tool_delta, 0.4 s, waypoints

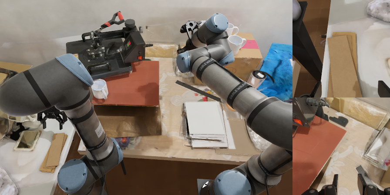R 190 631 802, -25 85 47, 88 -1 48, 34. L -507 893 503, -5 76 -65, -100 0 6, 87. Camera 968, 0 78 63, 100 0 0

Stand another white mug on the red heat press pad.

R496658450486502521501 L500500500500500500500
